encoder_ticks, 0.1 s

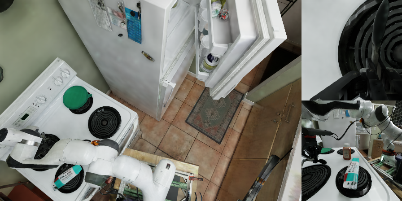R joints 77 50 19 -53 -13 100 42, 28 760 70, -5 -5 -100, -76 64 1, 9. Camera 101 75 1159, 34 8 -94, 23 -97 0
2928,2620,2259,1440,1904,3183,2523,9

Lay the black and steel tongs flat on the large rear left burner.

2975,2662,2245,1511,1910,3162,2654,0
